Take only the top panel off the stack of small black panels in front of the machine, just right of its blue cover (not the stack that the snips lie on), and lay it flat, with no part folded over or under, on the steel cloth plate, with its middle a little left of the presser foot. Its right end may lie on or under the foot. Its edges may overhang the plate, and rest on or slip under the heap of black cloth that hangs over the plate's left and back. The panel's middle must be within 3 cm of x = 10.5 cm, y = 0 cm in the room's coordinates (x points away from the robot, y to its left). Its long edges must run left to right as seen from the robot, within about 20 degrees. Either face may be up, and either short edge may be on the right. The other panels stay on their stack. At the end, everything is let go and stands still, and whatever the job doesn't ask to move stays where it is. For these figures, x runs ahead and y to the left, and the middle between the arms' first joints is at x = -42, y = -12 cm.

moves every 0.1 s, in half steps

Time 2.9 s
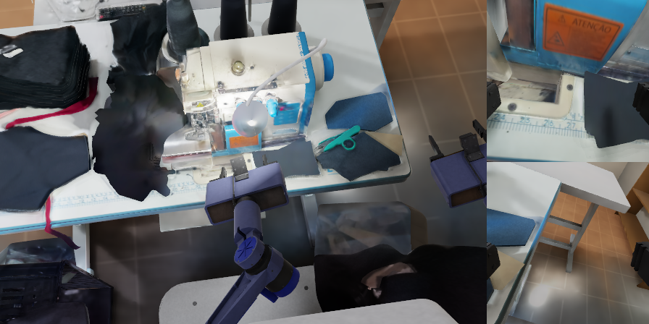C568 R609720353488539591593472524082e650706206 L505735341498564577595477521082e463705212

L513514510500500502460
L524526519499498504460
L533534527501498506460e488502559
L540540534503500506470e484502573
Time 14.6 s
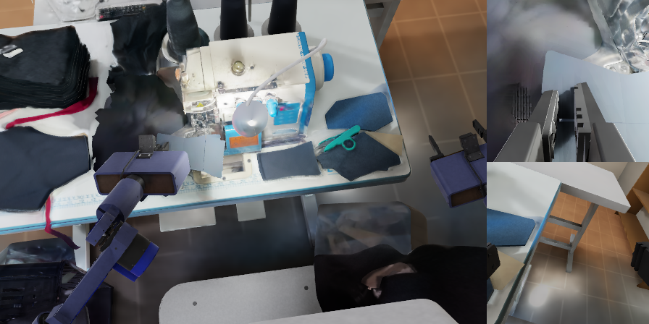C568 R609720353488539591593472524082e650706206 L463725348518563576598480493008e409714224

L455506502
L465506507500496502493e493500495
L474506517500494502493e508502501
L487504520500492500493
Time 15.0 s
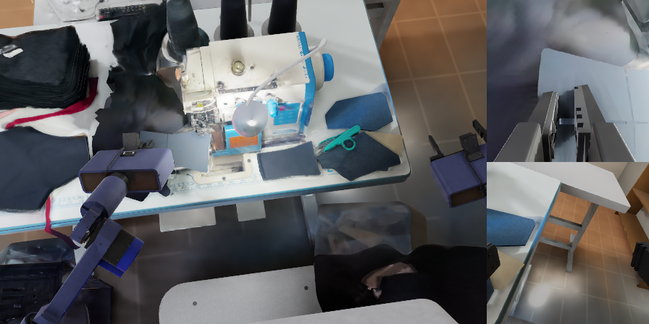C568 R609720353488539591593472524082e650706206 L456726350515563576598481496008e407714223

L495502522500490500493
L500502512
hold
hold
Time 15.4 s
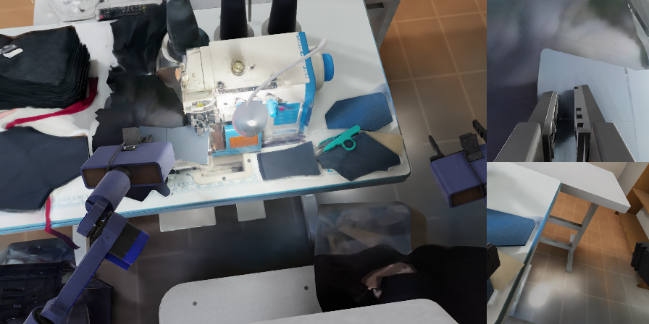C568 R609720353488539591593472524082e650706206 L455726352513563577598481499008e409714225

hold
L500500500500500500514
L500500500500500500511
hold
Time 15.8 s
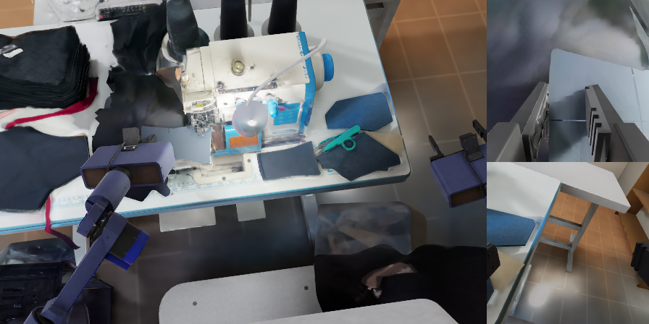C568 R609720353488539591593472524082e650706206 L455726352513563577598481499020e409714225

hold
hold
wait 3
L497484496
L495468493
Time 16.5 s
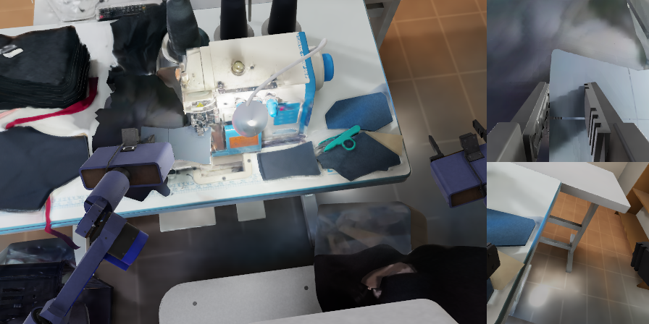C568 R609720353488539591593472524082e650706206 L455725351512563576598481500020e409715224

L483460474500496500500
L472454454500494500500
L467458443500494500500
L466462439500492500500
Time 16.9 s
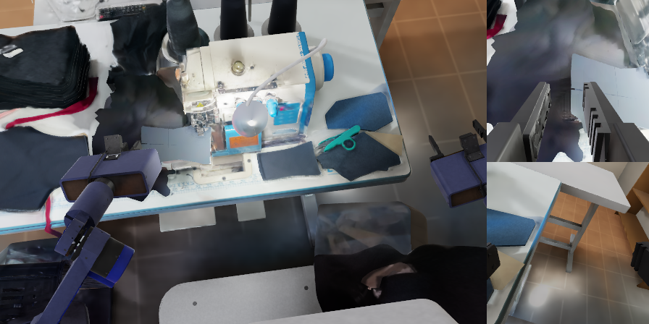C568 R609720353488539591593472524082e650706206 L450714342509563577598480504020e408715220

L474474452500494500500
L484484470
L492492485
hold
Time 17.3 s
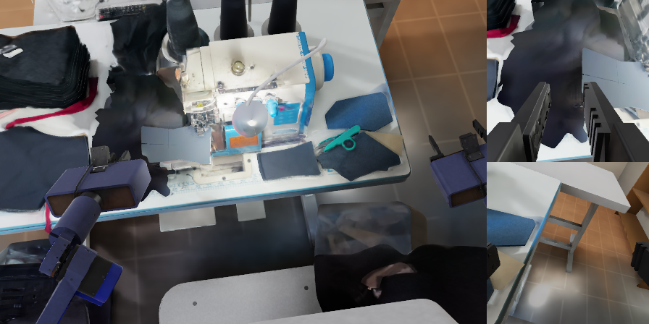C568 R609720353488539591593472524082e650706206 L447711336508563577598480506020e408715216

hold
hold
hold
hold
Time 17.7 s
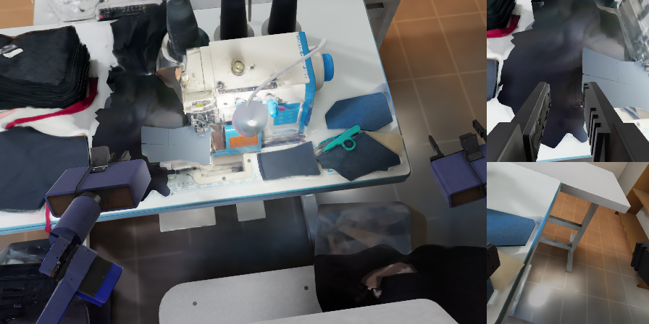C568 R609720353488539591593472524082e650706206 L447711336508563577598480506020e407715216

hold
hold
hold
hold
